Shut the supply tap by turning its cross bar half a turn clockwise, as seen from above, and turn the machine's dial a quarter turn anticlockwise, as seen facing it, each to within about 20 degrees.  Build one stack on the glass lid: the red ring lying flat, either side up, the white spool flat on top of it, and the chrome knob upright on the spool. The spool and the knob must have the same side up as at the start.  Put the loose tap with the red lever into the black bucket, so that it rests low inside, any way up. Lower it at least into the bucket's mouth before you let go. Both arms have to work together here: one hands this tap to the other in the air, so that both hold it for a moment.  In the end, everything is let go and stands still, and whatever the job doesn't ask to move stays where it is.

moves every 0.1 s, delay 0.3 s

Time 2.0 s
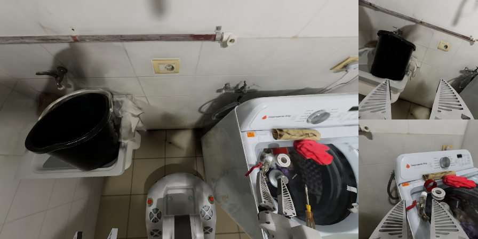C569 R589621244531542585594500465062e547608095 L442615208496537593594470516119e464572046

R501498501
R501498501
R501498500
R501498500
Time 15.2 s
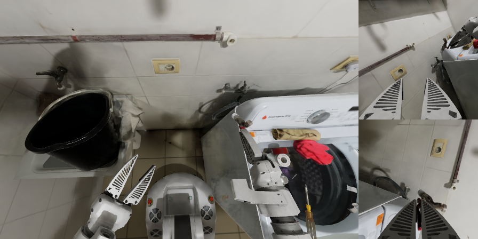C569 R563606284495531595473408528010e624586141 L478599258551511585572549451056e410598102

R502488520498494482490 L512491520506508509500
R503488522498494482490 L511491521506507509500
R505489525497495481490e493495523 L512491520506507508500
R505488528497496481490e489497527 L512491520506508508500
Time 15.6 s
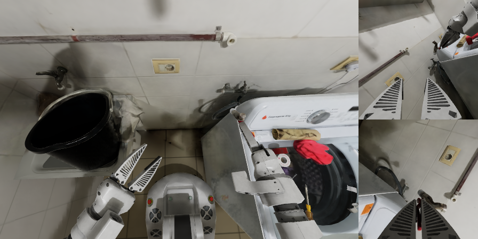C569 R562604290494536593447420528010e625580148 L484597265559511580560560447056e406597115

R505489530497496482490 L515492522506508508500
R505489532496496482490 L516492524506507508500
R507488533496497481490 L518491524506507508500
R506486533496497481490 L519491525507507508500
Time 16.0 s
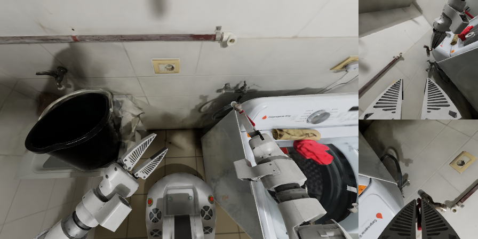C569 R565603299499543590426439528010e622578157 L490596272567513573547569445056e404594129

R506487533496496482490 L522494525506505506500
R506486534496496482490 L526496524504504505500
R508489533495497482490 L528498521503504504500
R508489532495497482490 L527497521504504503500
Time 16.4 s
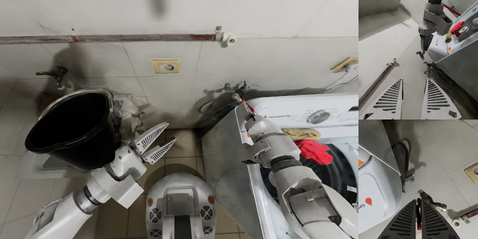C569 R568602311507549587411463528010e616574170 L498595281572516567533578446056e406590144

R514494530493497482490 L527500520503503502500
R517499528491498484490 L526500518
R509495519495499491490 L517498511
R507496513496499494490 L511499507
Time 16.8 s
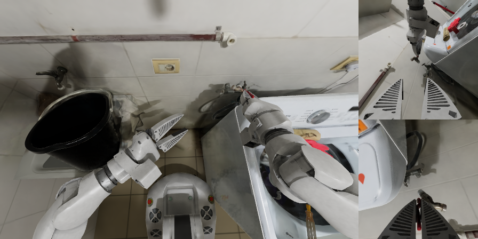C569 R573602322517554582404490526010e607567182 L510597289575518563525581447056e411589156

R512504511494499493490 L509502506501500501500
R513503512495500493490 L509502505
R509500511496500495490 L507500505
R506499508497499496490 L505500504
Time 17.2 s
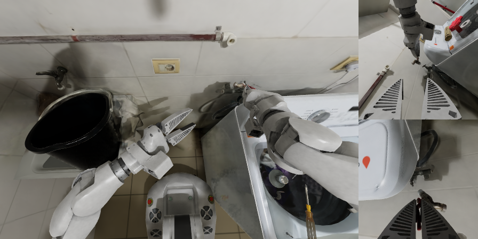C569 R579605328524560577403506525010e598561190 L516597293576518563524582448056e416588162

R505498507498499496490 L505501503
R505499505498500497490 L505501503
R504499505498500498490 L505501502
R503498505 L504500502
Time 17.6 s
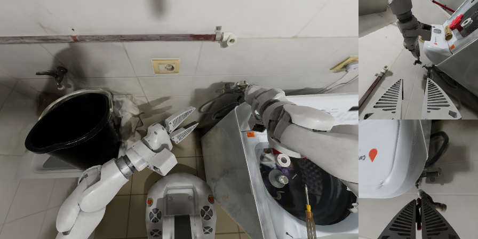C569 R583607331528563573404514525010e593558194 L519598295576518563524582448056e418588164

R503498505499500498490 L504501502
R504499504498500497490 L504501503
R503498504499499497490 L504501502
R501497504 L503500501
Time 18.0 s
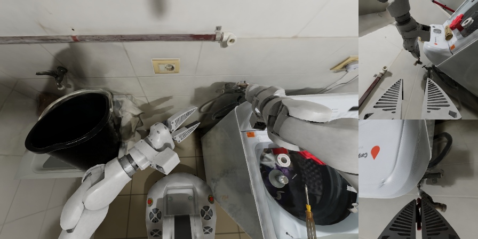C569 R585608332530564571405517525010e589556196 L520598296576518563524582448056e419588165

R501497503
R500496502
R501496502
R501496502
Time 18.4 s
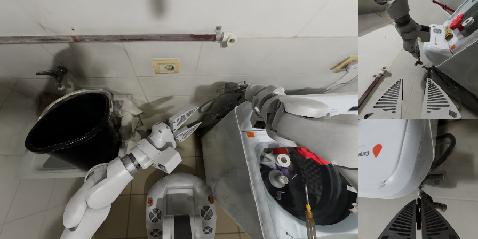C569 R586609333531565570405519524010e587555197 L522599296576518563524582448056e419588165

R501496502
R500498502
hold
hold
hold
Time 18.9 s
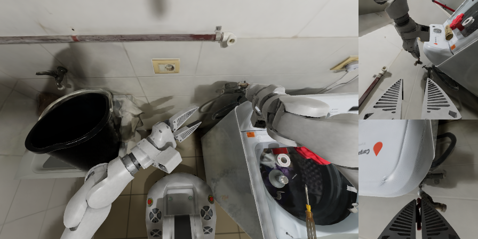C569 R586608334531564570405520524010e587555197 L522599296576518563524582448056e420588166

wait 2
R510504500498499500490
R519509501496497500490
R526510501495496500490
R528510501495496500490
R519511501496498500490
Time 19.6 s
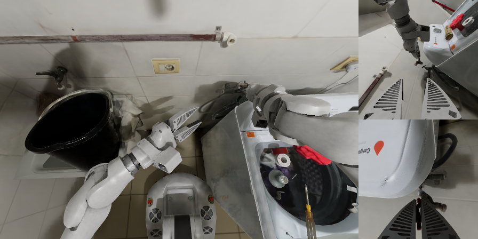C569 R588610334530566569405520522010e587554197 L522599296576518563524582448056e420588166

R507513501497498500490
R498511501
R497508501499499500490
R495506501
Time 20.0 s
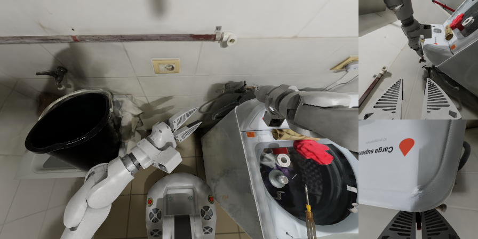C569 R596615335527570566404522515010e585551198 L522599296576518563524582448056e420588166

R495502501499499499490
R495501501
R494500500
R495500500
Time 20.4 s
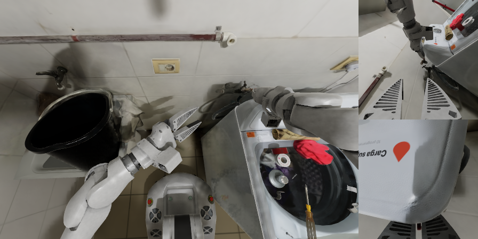C569 R595618335526571566404523513010e582551199 L522599296576518563524582448056e420588166

R495501500500499499490
R493501500
R492502499
R492503499500499500490
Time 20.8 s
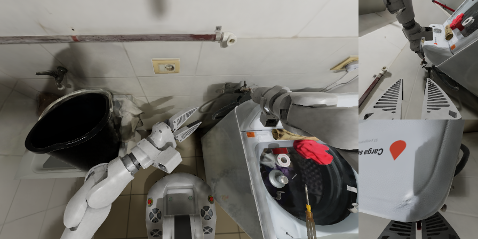C569 R594618335526571566404524513010e581551199 L522599296576518563524582448056e420588166

R492504499
R492505499500499500490
R491505499
R491505500499499500490
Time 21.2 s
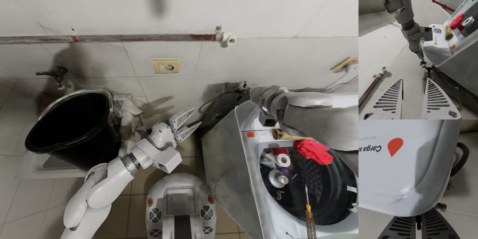C569 R593617335527570566404526512010e581551199 L522599296576518563524582448056e420588166

R492505500499498499490
R490504500500497498490
R489503501500497499490
R491505501500498498490
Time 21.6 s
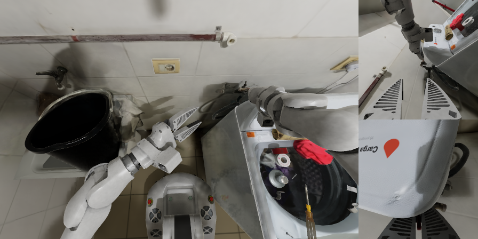C569 R592617335528569566405528511010e580552199 L522599296576518563524582448056e420588166

R490505501501497498490
R490505502501497498490
R493506502501498498490
R493505502
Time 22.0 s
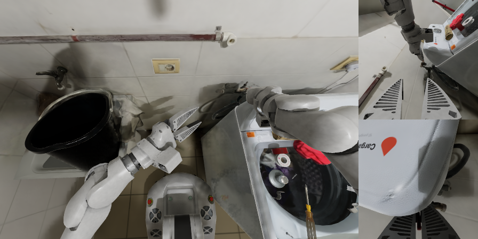C569 R590617336529568568406532508010e580552199 L522599296576518563524582448056e420588166

R493505502501499499490
R494504503502499499490
R495504503
R496505504502500499490
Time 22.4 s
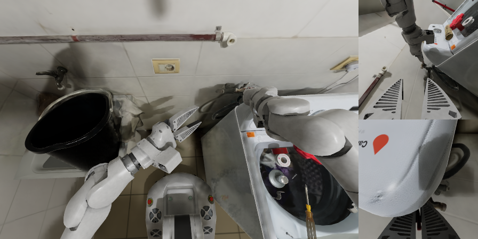C569 R588618336529566569406535506010e580553199 L522599296576518563524582449056e420588166

R496505504
R496505504502500499490
R497504504503500499490
R498505503
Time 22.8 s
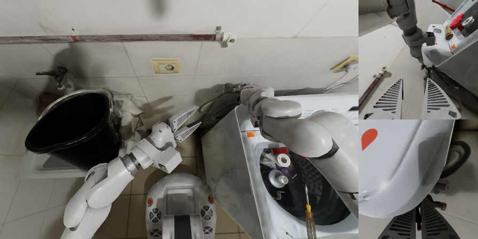C569 R586619338530564571407536507010e579555198 L522599296576518563524582449056e420588166

R499505503503501500490
R499505503503502500490
R499505503503503500490
R499504503503503500490
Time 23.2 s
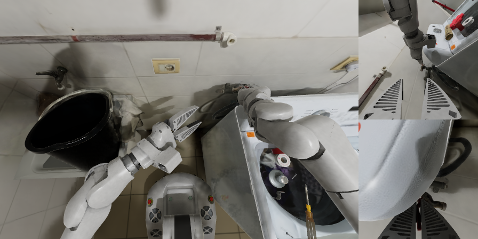C569 R585619339530562573407536508010e578556198 L522599296576518563524582449056e420588166

R499503503504502500490
R501502504504502501490
R503502504503502501490
R505501504503503501490
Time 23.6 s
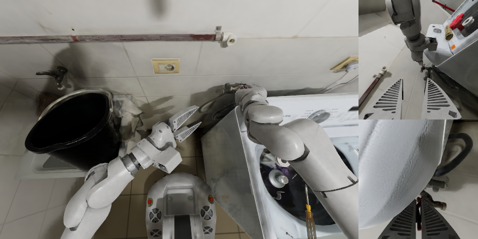C569 R584621341532559574408536512010e576559198 L522599296576518563524582449056e420588166

R505501504503503502490
R505501503503503502490
R505501502503503502490
R506501501502504502490
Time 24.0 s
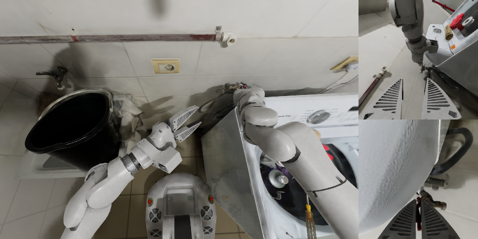C569 R583621342533556576407534515010e575560197 L522599296576518563524582449056e420588166

R507502501502505502490
R506503500502504503490
R505504499502504503490
R506505499502504503490
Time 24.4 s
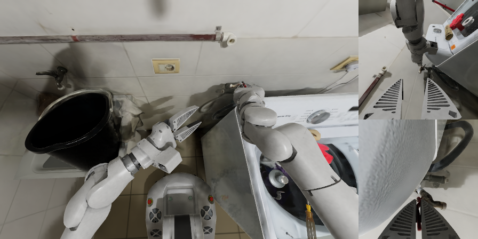C569 R584621344534555577407531519010e573561197 L522599296576518563524582449056e420588166

R507505499502504502490
R506505498501503501490
R506504497
R506504497
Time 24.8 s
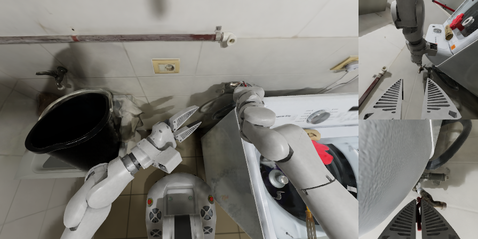C569 R584620345534553577406527523010e571562197 L522599296576518563524582449056e420588166

R506504497
R505503497
R504502498
R502501499e496500500
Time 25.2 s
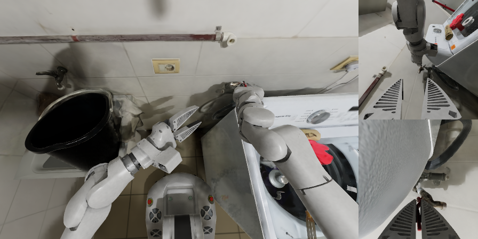C569 R584621345535553577407526524010e571562197 L522599296576518563524582449056e420588166

hold
R501502499
hold
hold
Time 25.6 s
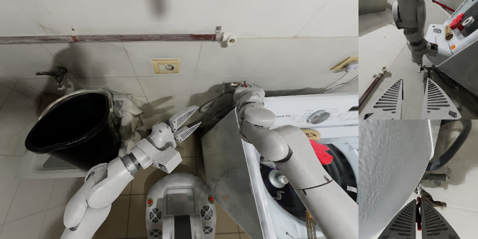C569 R585621344535553577407525525010e571563197 L522599296576518563524582449056e420588166

hold
R495496500500500501490 L501502499497500498500
R489493500501499502490 L501503498495499496500
R483487494502498504490 L500504498494499496500
R478485488502497506490 L502504496494499496500
R480483482501497505490 L501501498497499497500
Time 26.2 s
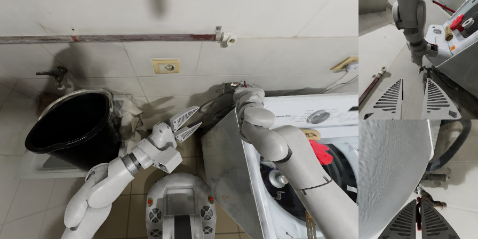C569 R585620344535553577407525526010e572563196 L522599296576518563525581447056e420589166

R480482478501496505490 L501501498
R478482477502496505491
R478485476502495505491
R475486476503493506491
